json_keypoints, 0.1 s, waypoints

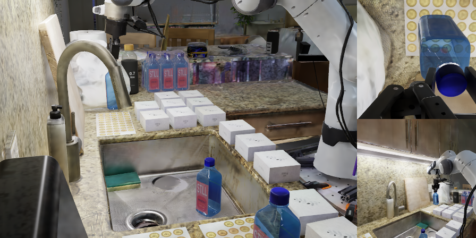R 530 -577 199, 12 -6 -99, 20 98 -4, 30. Camera 875 772 459, -39 -87 -32, -91 41 0
{"arm": {"points": [516.3, -569.3, 317.7, 525.5, -601.2, 199.7, 535.4, -552.2, 197.8]}}

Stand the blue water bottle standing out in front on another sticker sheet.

{"arm": {"points": [523.8, -569.4, 318.3, 537.4, -586.8, 199.5, 542.9, -557.7, 199.5]}}
